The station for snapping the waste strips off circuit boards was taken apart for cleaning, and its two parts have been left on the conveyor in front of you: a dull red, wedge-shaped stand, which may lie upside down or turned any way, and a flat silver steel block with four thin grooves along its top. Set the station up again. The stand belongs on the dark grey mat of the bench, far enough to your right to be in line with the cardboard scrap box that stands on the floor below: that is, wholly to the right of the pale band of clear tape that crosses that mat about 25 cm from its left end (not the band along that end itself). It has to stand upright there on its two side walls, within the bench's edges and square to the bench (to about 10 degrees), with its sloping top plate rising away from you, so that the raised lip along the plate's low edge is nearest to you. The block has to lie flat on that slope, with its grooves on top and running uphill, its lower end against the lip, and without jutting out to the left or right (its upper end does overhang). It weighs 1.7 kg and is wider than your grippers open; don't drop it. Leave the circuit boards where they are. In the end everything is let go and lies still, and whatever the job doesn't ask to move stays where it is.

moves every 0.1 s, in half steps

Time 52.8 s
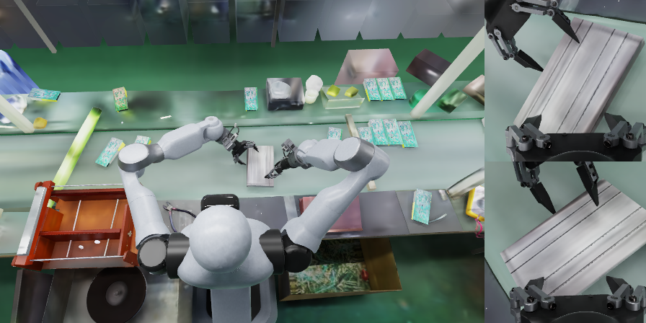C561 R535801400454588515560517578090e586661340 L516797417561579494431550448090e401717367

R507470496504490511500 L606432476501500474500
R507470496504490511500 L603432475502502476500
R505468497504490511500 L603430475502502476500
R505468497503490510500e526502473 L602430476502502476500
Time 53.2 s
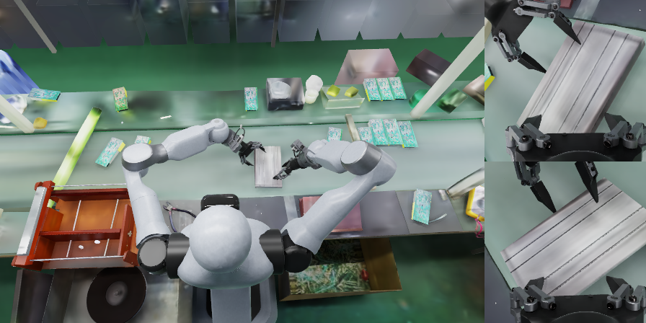C561 R544800399454588514557517580090e590661337 L525795415565576496434553447090e404717368

R505466497506490510500e527502471 L599428476502502476500
R503466498506490510500 L599426476502502476500
R503464498506490510500 L597424477502502476500
R503460498506490510500 L594422476502502476500
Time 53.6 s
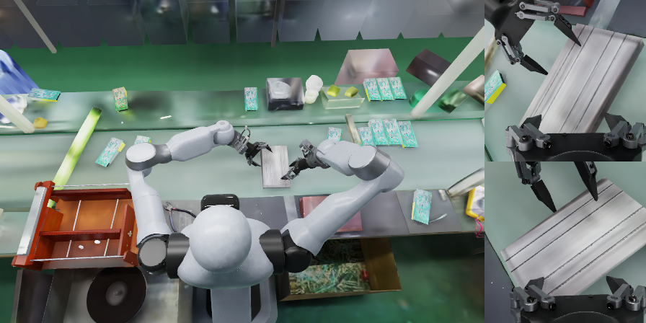C561 R553798398454588514554516582090e594662332 L533792413568573497437557446090e407718369

R501458497506492510500 L593418477503502473500
R499456498506492510500 L591416478503502473500
R497452499507492512500e520498463 L587414478504504475500e523486508
R496450500509492511500e521496460 L587410478505504476500e523482508
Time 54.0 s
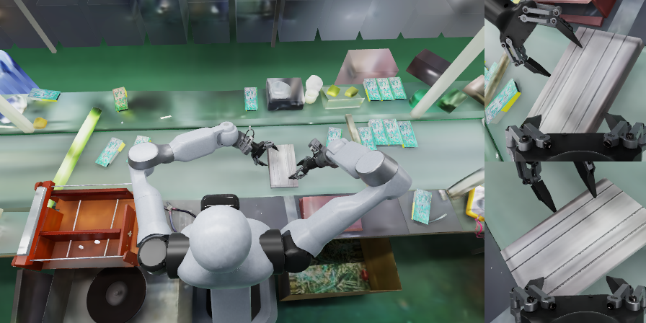C561 R561793397454587515553514584090e597661327 L541787412573568499442561447090e409718370

R493448500509494511500 L582408478506504478500
R493448495509494511500 L582408474506506478500
R493450492509494511500 L580406470507506475500
R494452490509494511500 L581406468507504475500
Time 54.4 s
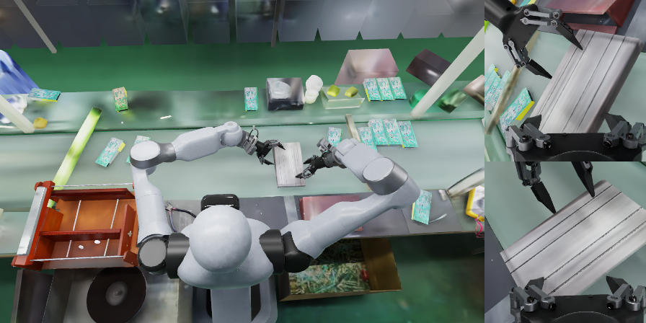C561 R568788396453587519553511584090e599659319 L547781410576565500444565449090e411716370

R493456483509492511500 L578412462508504477500
R494460478509492511500 L577414458508506477500
R491464473509494511500 L574416453508506477500
R490468467509494511500 L572420452508504477500
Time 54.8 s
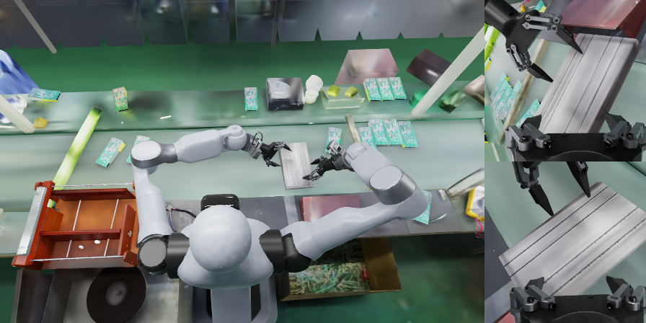C561 R575783392453585523553507584090e600657312 L554776405580561502448570451090e412716371

R487474461508492509500 L569424451509504479500
R486476460506492510500 L566426451509506479500
R485480458506492510500 L562430448509506479500
R485480458506494510500 L561430449506504478500
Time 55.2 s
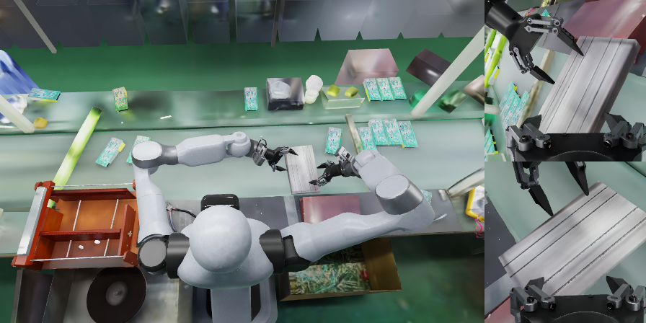C561 R581782385453585526553504585090e601656304 L560773398582557503451574454090e413717371

R484482456506494510500 L560432447507504480500
R484482456506492510500e504498459 L560432447507504480500
R484484456506492510500e504498459 L560432447509504479500
R482484457506492510500 L558434448509504479500
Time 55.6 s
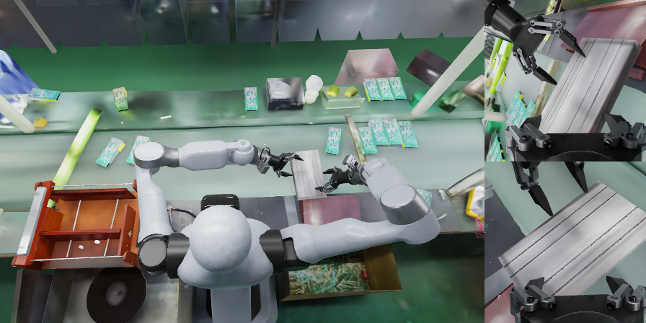C561 R587781378453584529553501585090e601655297 L565771390584553505454577457090e414718371

R482486457506492510500 L556434449507504480500
R482484457506492510500 L556434449508504482500
R482486457506492510500 L556436449508506482500
R482490457508492509500 L555438448510506481500
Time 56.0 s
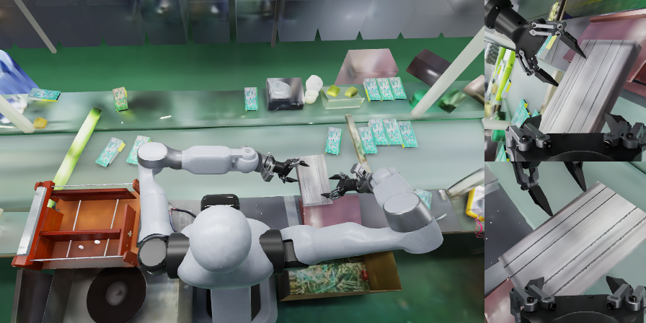C561 R593780371453582532553498585090e600654292 L571770382586551505455580460090e417718372

R481494455508492509500 L554442449510504481500
R480498456509492511500 L554444449511502482500
R478502457509492511500 L552452450510502485500
R476504458509492511500 L552456450511504487500
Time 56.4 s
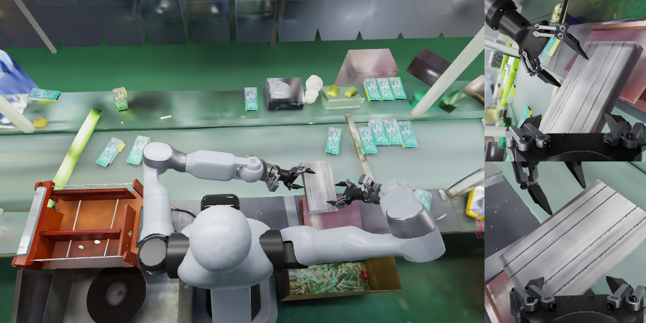C561 R598781363453581535553494584090e600654287 L576770374587549507457582463090e421720373

R473508460509492511500 L548460454511504487500
R468508468509492511500e521526456 L543460459511502487500
R463506473507490512500e522530450 L538460466510502485500
R460504482507490512500 L536458475510502485500
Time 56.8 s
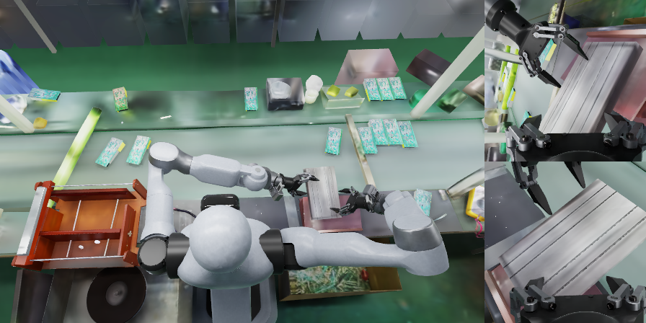C561 R601784357453579538553491584090e602657280 L579772367587548509457584467090e426720373

R459502484506490510500 L535456480508502486500e520492502
R456500488506490510500e514522469 L532454484508502486500e520490502
R455498489504490511500e517528461 L530452485508502486500
R452498493504492511500 L528452489506502487500
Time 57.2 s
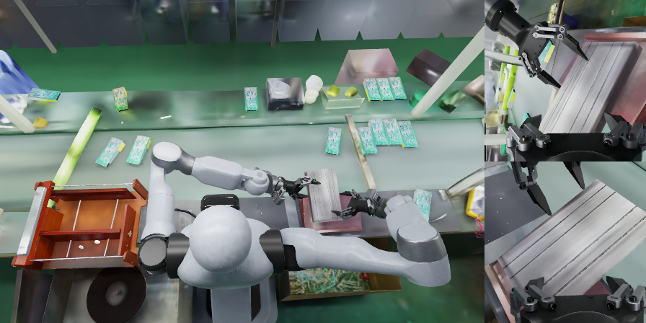C561 R603785355453579540553490584090e604660275 L581773365587548510457584468090e428720374

R454498492504490511500 L530450488506504487500
R454500492506490510500 L529452490508504486500
R454500492506490510500e514526471 L529452490508502486500
R453496495504490511500e512524472 L528450493508502486500
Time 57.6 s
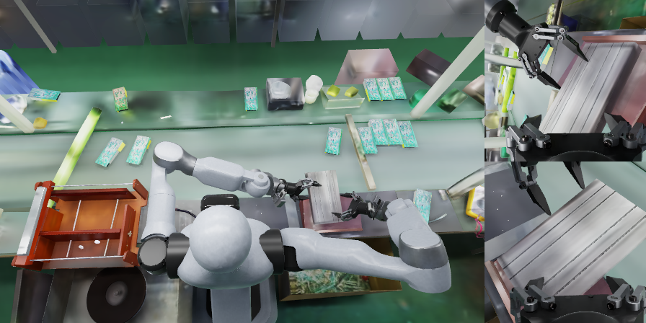C561 R603787354453578541553488584090e605662272 L581774363587549510456584470090e429720374

R451494498502490512500 L526448497505502485500
R451492498502490511500 L525448499505502485500
R451492498503490510500 L525448499505502485500
R451492498503490510500 L525448499505502485500
R451492498503490510500 L525448499505502485500
R451492498503490510500 L525448499505502485500
R451492498503490510500 L525448499505502485500
R451496496503490510500 L526450497505502485500
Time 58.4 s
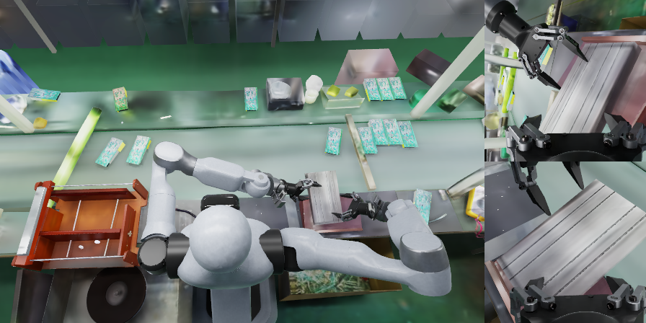C561 R603787353452578541554488584090e606663271 L581774363587549510456585470090e430720374

R449498492503490510500 L526454492505502485500
R450506485505490509500 L524460489505500485500
R449510483506490510500e508524470 L523462487505500485500
R451510482506492510500e511530464 L522464485506502487500
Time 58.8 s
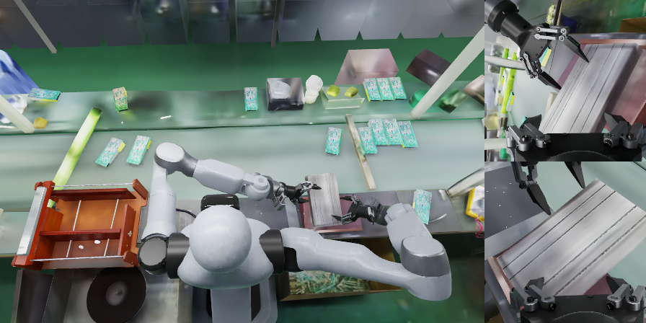C561 R603789351453577543553487584090e606665269 L581776360587548510456585470090e430721374

R451510487509492511500 L522464490506502487500
R453508490510492510500 L522464494505502488500
R454508492508492509500 L521464497504500486500
R454504496508492509500e509530472 L522464499504500486500
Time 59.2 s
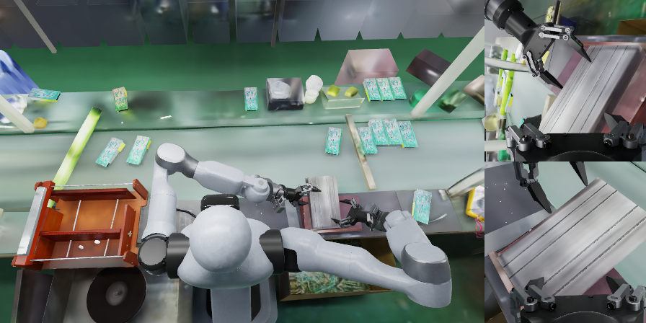C561 R603792349453575546554483583090e607668265 L581778359587548509456585470090e431723374

R455504498508490509500e511536466 L522466499505500488500
R457500497508492509500 L520464495505502488500
R459500493505492509500 L522464490505502488500
R461498492502492508500 L523464487505502488500
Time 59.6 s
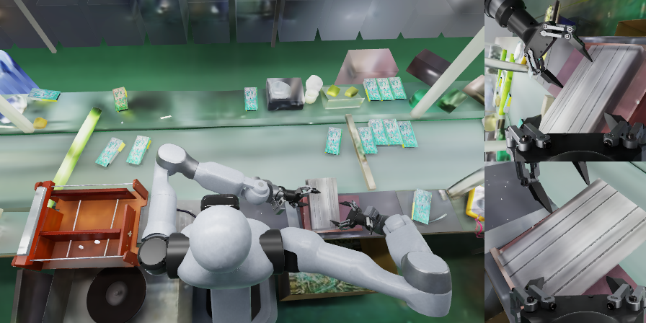C561 R603794347452574547554482582090e608672261 L581780357587548509456585469090e431724374

R461498492502492508500e502522476 L523464484505502488500
R461496492502492508500e501526469 L522462485505502488500e513492502
R462496494502492508500 L522462485505502488500e513490502
R463494496501492506500 L520464486505502488500
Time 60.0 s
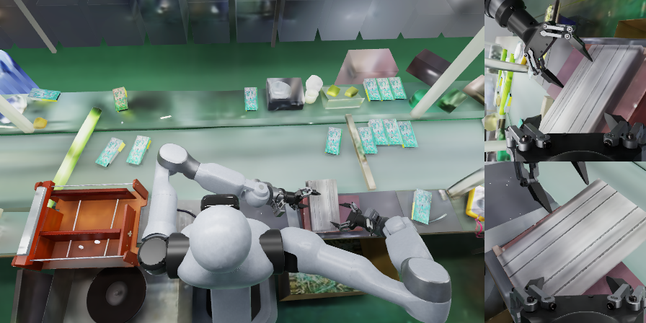C561 R603795346452574547554483582090e608674257 L581781356587548510457585470090e432723374

R465496495499492505500 L519466485503504489500
R467498496499492505500e502516487 L514472485502504492500
R470498496499492505500e503518485 L511476487501504495500
R478496501499494505500 L507480492
